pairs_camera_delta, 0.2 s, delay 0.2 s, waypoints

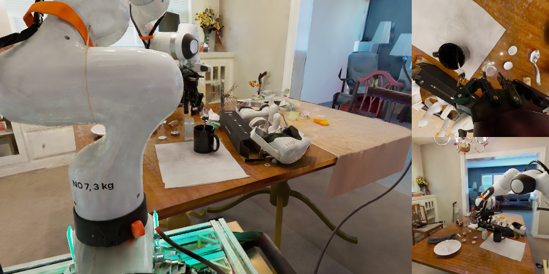R -70 -107 1091, -2 94 35, -75 -24 61, 37. Camera 416, 1 -94 -35

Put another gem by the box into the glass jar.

position x=+41 y=-60 z=-60 rotation rx=+0.0 ry=+0.2 rz=-0.2 grip=-1
